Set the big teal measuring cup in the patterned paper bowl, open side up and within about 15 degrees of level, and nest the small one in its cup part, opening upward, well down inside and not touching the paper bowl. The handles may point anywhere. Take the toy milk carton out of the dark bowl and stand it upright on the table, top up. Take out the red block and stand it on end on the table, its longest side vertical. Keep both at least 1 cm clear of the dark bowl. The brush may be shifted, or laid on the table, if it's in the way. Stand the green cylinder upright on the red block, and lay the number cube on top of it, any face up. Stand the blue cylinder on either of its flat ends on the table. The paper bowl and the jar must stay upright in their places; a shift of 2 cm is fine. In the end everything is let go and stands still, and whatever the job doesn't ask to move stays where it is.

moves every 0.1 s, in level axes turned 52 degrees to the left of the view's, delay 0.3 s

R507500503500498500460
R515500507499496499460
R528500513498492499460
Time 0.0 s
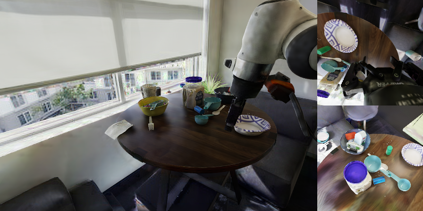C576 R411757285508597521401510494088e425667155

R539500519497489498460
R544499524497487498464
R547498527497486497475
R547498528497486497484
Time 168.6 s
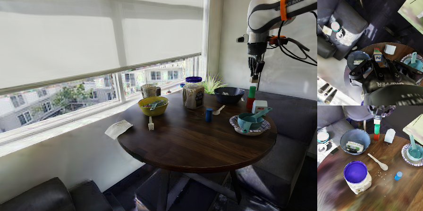C576 R516739284514599495413510452031e441671187

hold
R499502499
R499504498501500501490
R499508498502500501490
R498511498503500502490
R498513499504500502490
R497512500504499502490
R496512501504499502490
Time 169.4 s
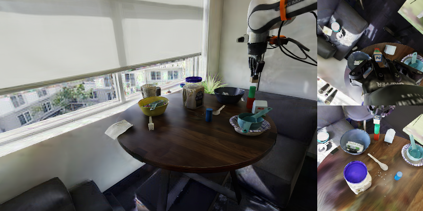C576 R517739283514599494413510452031e441671187

R495512501504499502490
R495511502504499502490
R495510502504499502490
R495508501503499502490
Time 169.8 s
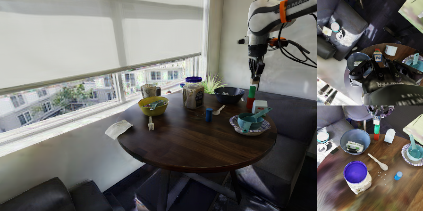C576 R518741283514599495413510452031e441671187

R495507501503499502490
R495506501503499502490
R495505501503499502490
R495505502503499502490
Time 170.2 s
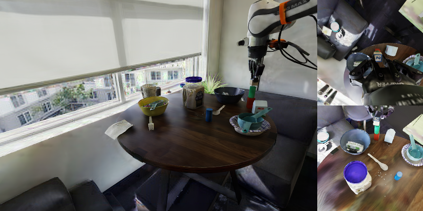C576 R518742283514599495413510452031e441671187

R496504501503499502490
R497503500503499501490
R497500498
R497499498
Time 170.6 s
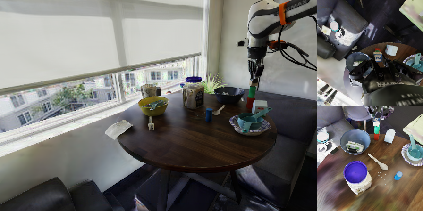C576 R517743284514599496413510452031e441671186

R497499498
R498499500
hold
hold
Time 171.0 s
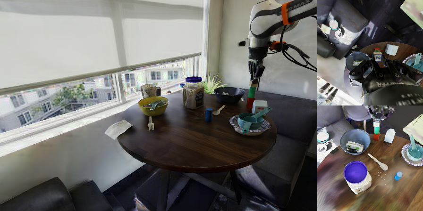C576 R517744283513599498413510452031e441671185

hold
hold
R502500500
R503500500
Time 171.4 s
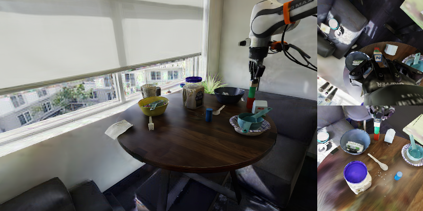C576 R516744283512599499413510452031e441670184

R503500500
R503500500
R503500500
R503500500
R503500500
R502500500
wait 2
R501500500499501500540
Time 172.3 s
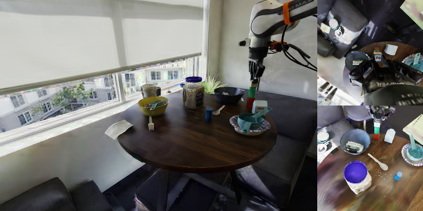C576 R516744283513599499413510452031e441670184

R501500500499501500540
R501500500499501500540
R501499500500501500532
R501499500500501500523
R501498500500500500513
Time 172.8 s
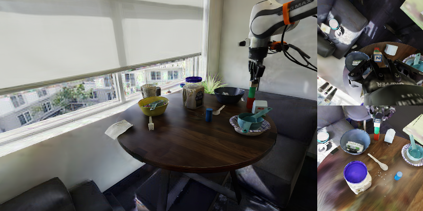C576 R516744283513599498413510451043e441671184

hold
hold
hold
hold
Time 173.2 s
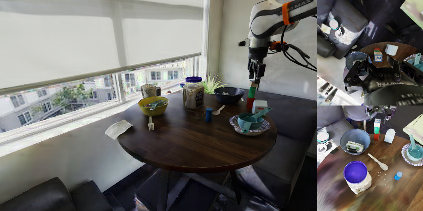C576 R517744283513599498413511452071e441671184

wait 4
R499496500
R498493500
R498481500
R497470500
R497460500
R497455500
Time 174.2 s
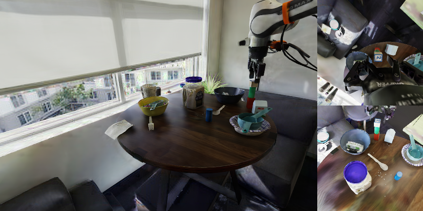C576 R517743284513599498413511452070e441671185

R497460501
R497468501
R498481501
R498492501
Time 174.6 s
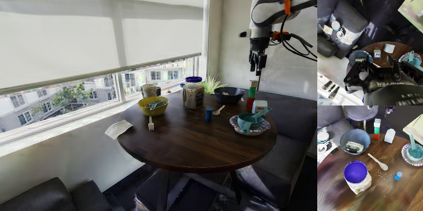C576 R517732283513599498413511453070e441671185

R499499501
R499502502
R499502501
hold
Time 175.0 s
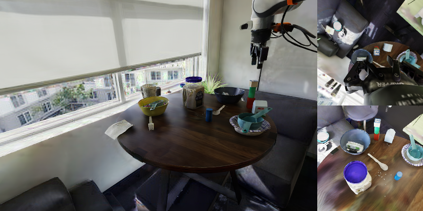C576 R516725283514599498413511453070e441671185

hold
hold
hold
hold
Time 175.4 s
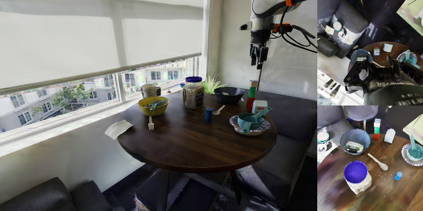C576 R516726283514599498413511452070e441671185

hold
hold
hold
hold
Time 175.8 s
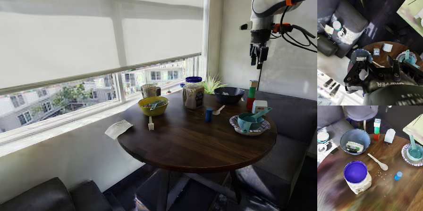C576 R516726284513599498413510452070e441671185

hold
hold
hold
hold
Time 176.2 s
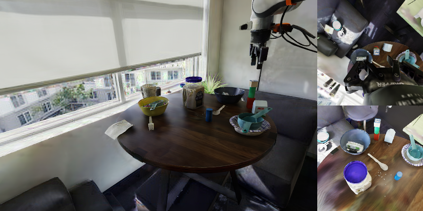C576 R516726284513599498413510452070e441671185

hold
hold
hold
hold
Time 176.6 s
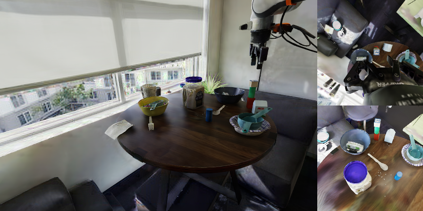C576 R516726284513599498413510452070e441671185

hold
hold
hold
hold
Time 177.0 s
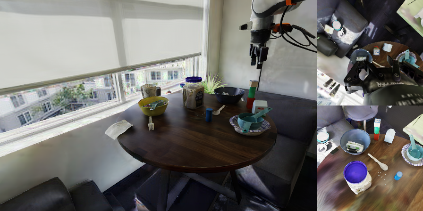C576 R516726284513599498413510452070e441671185

done
